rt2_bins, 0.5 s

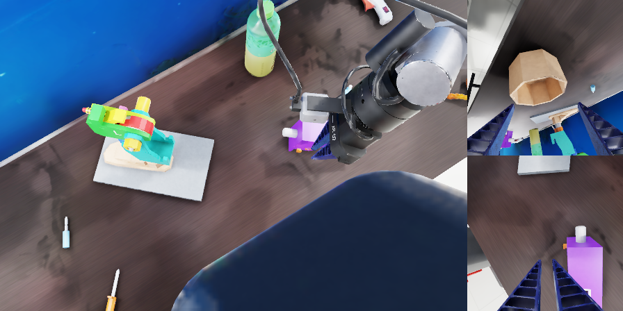R 267 -251 93, 11 50 -86, 80 -55 -22, 18. L 170 225 79, 46 -25 -85, 74 64 22, 94. Camera 136 6 878, 25 -15 -96, -52 -85 0

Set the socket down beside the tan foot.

0 128 128 128 128 128 128 208 126 127 123 93 134 129 20
